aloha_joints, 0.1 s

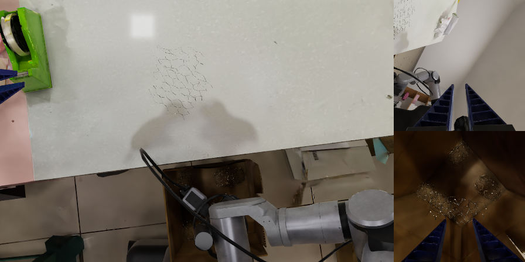R joints -53 -34 97 -106 -35 67 -42, 173 -95 -203, 6 5 -100, 79 -61 2, 46. L joints -32 50 12 -56 132 98 50, 424 256 244, 26 -97 1, 55 16 82, 22. Camera 287 -11 849, 9 -2 -100, 0 -100 2
[-0.562, 0.879, 0.215, -0.981, 2.309, 1.715, 0.876, 0.21, -0.922, -0.600, 1.695, -1.849, -0.616, 1.177, -0.735, 0.45]

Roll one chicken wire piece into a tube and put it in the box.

[-0.566, 0.888, 0.197, -0.976, 2.305, 1.721, 1.104, 0.21, -0.883, -0.549, 1.710, -1.712, -0.588, 1.097, -0.765, 0.00]
